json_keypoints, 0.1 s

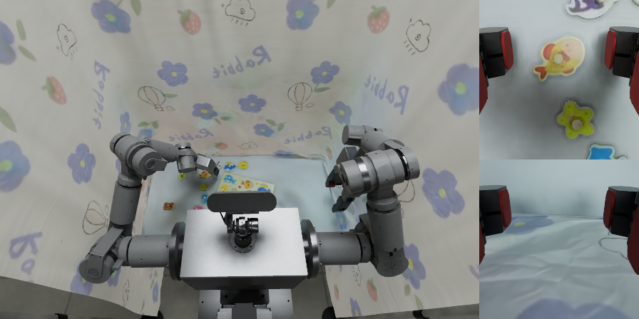R 313 -425 156, 2 1 -100, 100 3 2, 106. L 546 210 36, 33 -5 -94, -38 -92 -8, 106. Camera -193 -5 1245, 55 1 -83, -1 -100 -2
{"right": {"points": [311.4, -426.3, 275.9, 250.4, -426.6, 154.9, 376.3, -422.7, 157.0]}, "left": {"points": [506.0, 216.7, 149.0, 521.9, 152.3, 30.8, 570.4, 268.1, 41.5]}}

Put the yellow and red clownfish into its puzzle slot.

{"right": {"points": [311.6, -426.3, 276.1, 250.4, -426.7, 155.2, 376.3, -422.7, 157.1]}, "left": {"points": [508.7, 215.7, 138.0, 531.5, 168.0, 21.3, 566.1, 250.1, 28.8]}}
